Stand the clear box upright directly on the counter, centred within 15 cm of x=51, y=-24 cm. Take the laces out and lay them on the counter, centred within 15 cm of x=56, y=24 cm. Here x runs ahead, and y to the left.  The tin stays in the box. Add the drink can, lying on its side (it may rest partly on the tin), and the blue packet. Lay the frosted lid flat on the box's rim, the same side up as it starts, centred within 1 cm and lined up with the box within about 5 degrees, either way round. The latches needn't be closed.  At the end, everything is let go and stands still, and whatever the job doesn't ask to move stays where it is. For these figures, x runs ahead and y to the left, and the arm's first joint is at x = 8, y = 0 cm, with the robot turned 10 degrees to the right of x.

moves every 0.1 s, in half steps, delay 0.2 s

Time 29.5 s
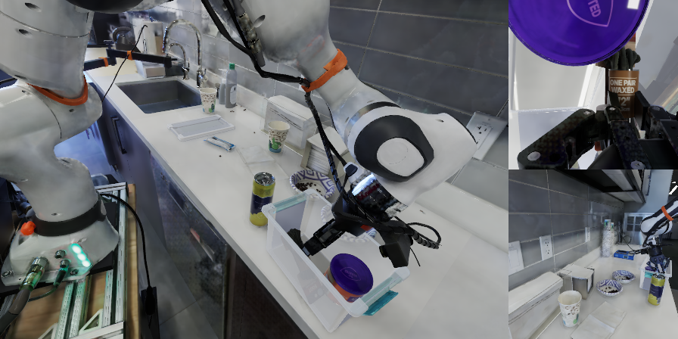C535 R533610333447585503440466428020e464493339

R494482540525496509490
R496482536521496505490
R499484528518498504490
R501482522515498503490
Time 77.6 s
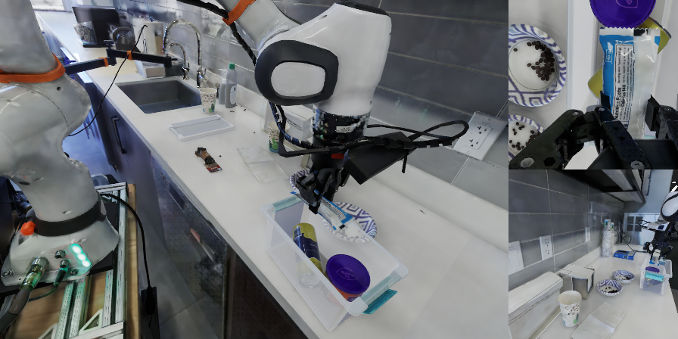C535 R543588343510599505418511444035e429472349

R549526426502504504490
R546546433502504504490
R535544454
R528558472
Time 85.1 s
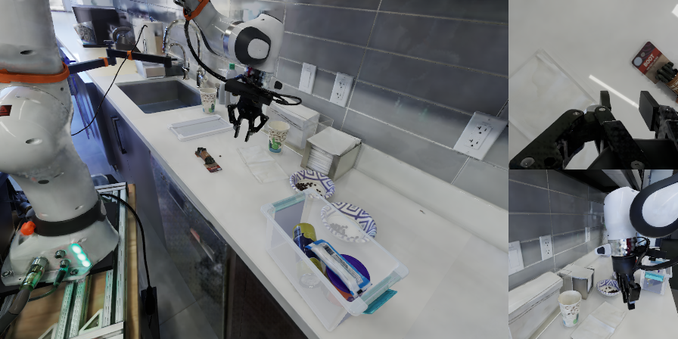C535 R495598438481598490407485534035e433476370

R456510580493524513500
R454512581492524511500
R455512582490524512500
R456512580490522512500
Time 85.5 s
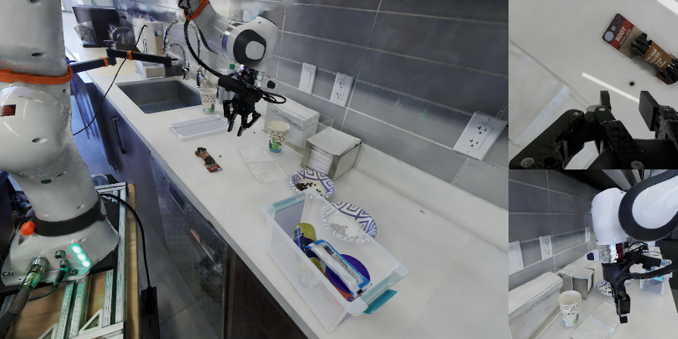C535 R489599450476597492412482544035e436478374

R455512582491522514500
R455512582491524514500
R456512580490524512500
R456512580490524512500
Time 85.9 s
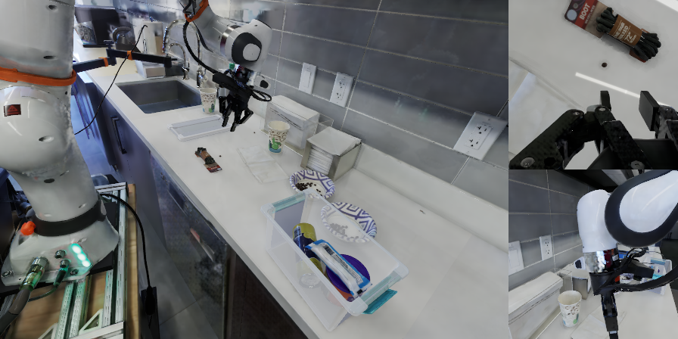C535 R482601463472596494418479553035e440482380

R455512582490522512500
R456512580490522512500
R454512581490522512500
R454514581490522512500
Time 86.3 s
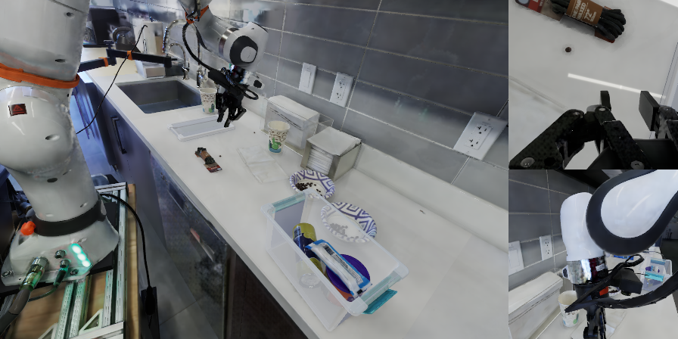C535 R476603476468595496425477562035e442486385

R458514574490522512500
R468510555491516509500
R474510545491514509500
R477508537490512507500
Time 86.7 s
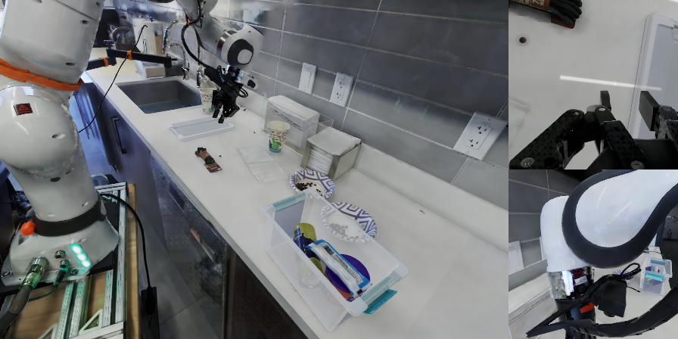C535 R470604487464593499432474569035e445490391

R478506535490512507500
R477506530490510507500
R479504525492508506500
R481504519492506506500
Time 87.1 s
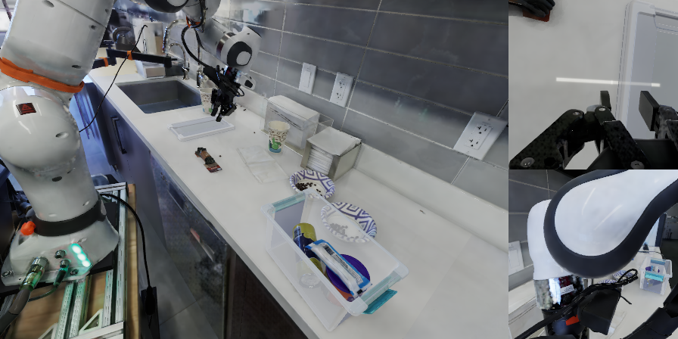C535 R468605493462593500436474573035e446493394

R483504516492506506500
R482504514491506505500
R482504514491506505500
R483504511491506505500
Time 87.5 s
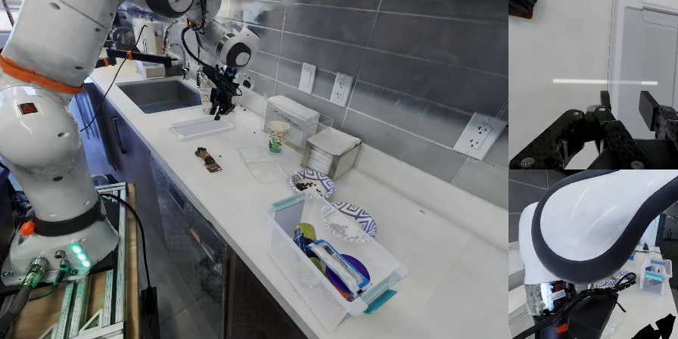C535 R466606497461592502439473574035e446495396

R485504506491504505500
R489502501491502505500
R489502497491502505500
R491502496493502504500
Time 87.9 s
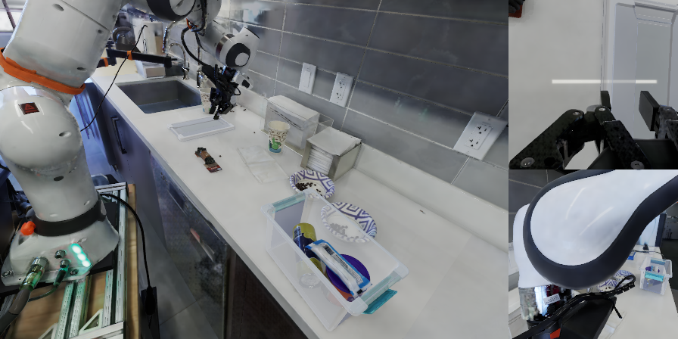C535 R465606499460592502440473575035e446496397

R491502496493502504500
R490502494492502502500
R493502495492500502500
R496502497
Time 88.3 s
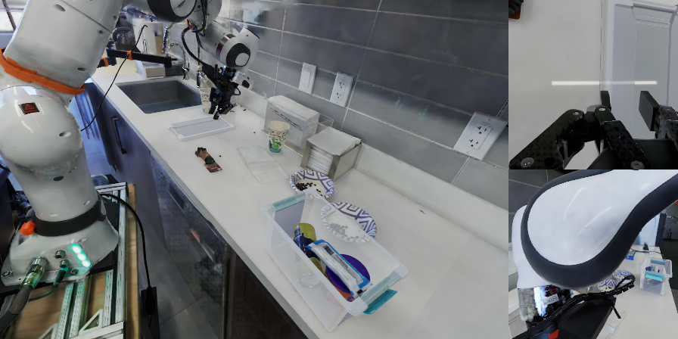C535 R465606498459591501441473576035e446497397

hold
R505502497
R505502497
R504500498
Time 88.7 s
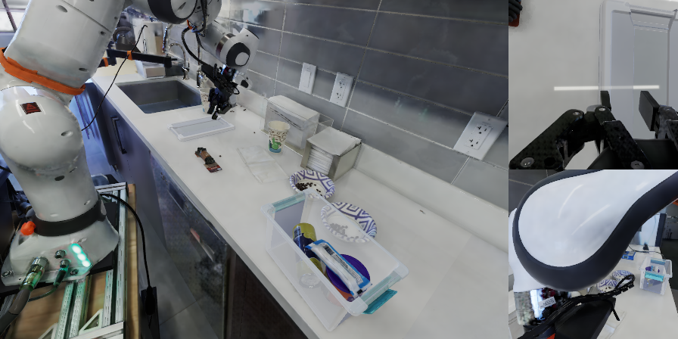C535 R464606498459591499441474577035e446497398

hold
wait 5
R507516510511504487500
R513532520520510474500
R517548527528512463500
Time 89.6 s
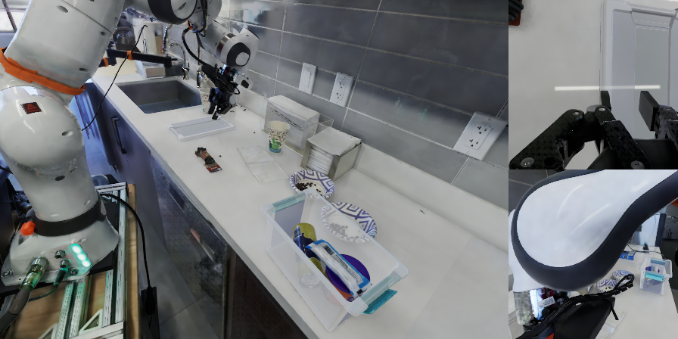C535 R464606499459591499441474577035e446497398

R511554521529514457500
R506554508524512465500
R503548496517510473500
R505540488512508480500
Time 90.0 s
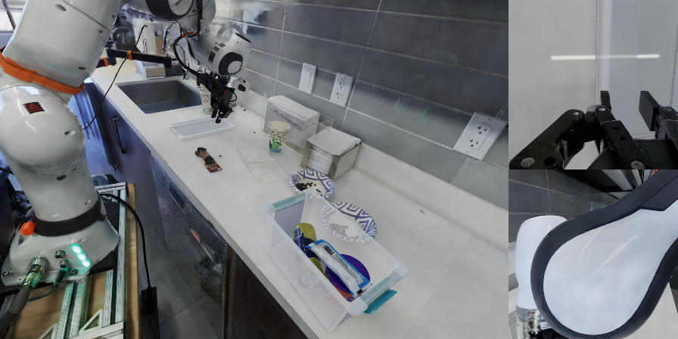C535 R467615506475596514441473577035e444496399

R507534487509504486500
R507526487506504490500
R504524491503502494500
R503520494503502494500
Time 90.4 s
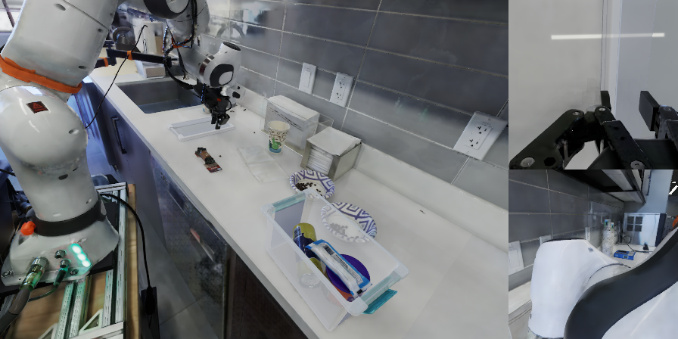C535 R467621505482597519442474577035e443496400

R503520496504502495500
R502522499504502495500
R502522499
R502524499
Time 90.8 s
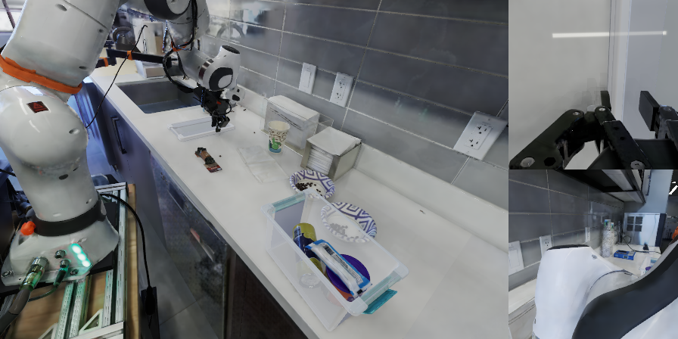C535 R467624505482597519442474577035e443497400

R502518499
R502512499
R502506499
R502504499
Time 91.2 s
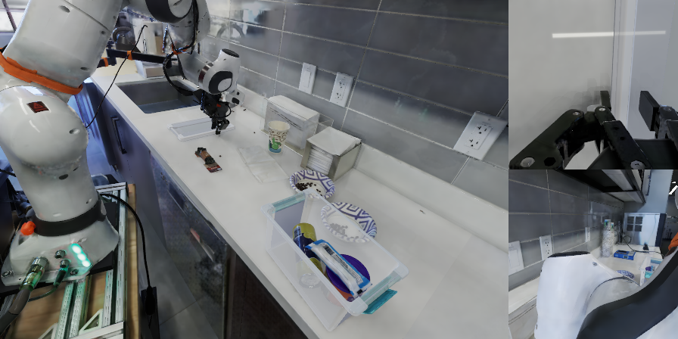C535 R467626505482597519442474577035e443498401

R501504497
R499504494
R498504492
R498504492
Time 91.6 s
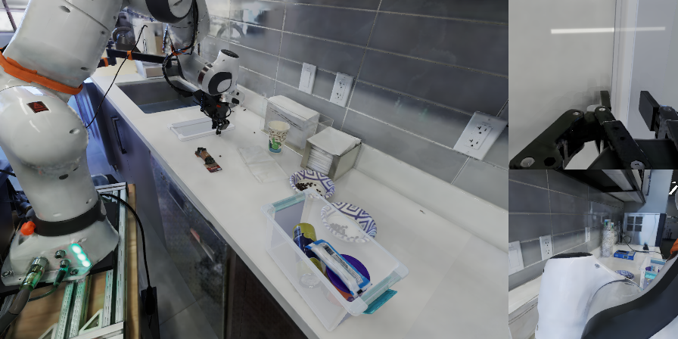C535 R468626506484597521442474577035e443498401

R498504492
R498504492
R498504492
R498504492
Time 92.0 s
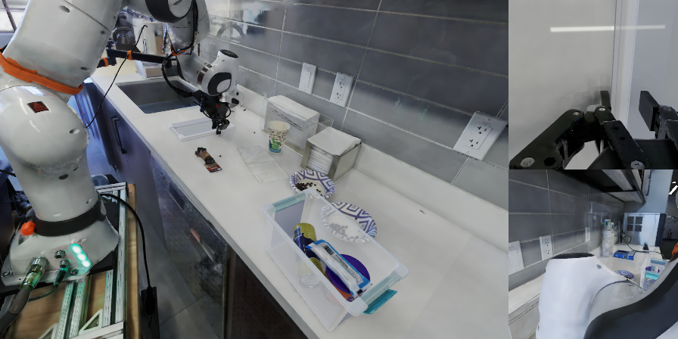C535 R468626506484597521442474577035e443498401

R498504492
R498504492
R498504492498498501465
R499504494498498501465
R499506494498498501468
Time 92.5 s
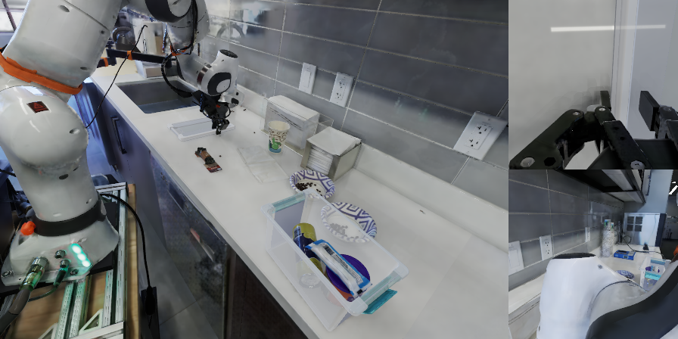C535 R468626506485597521442474577032e443497401

R499508494498500501478
R497510495496500502483
R497510495496500502483
R497510495496500502483
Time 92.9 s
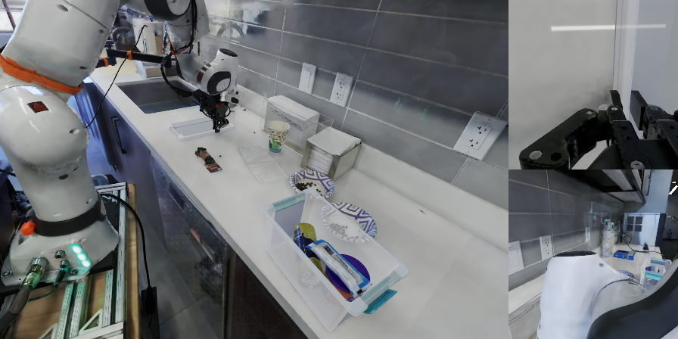C535 R468626505485597521442474577016e443496400

R497510495
R497510495
R497510495
R497510495
R497484495
R497458495
R497432495
R499408498
R503414501
R502432504
R501454502
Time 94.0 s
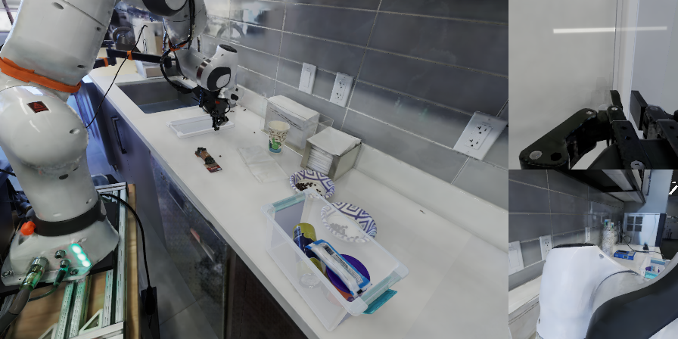C535 R467620504485597520441475577016e441494399

R499470503
R500474504
R499474507
R500474509
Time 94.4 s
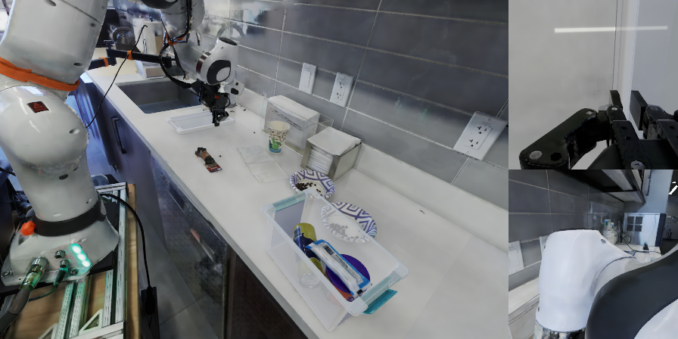C535 R467617504485597519441476577016e440492397

R498478510
R498486510
R496494509
R498500508
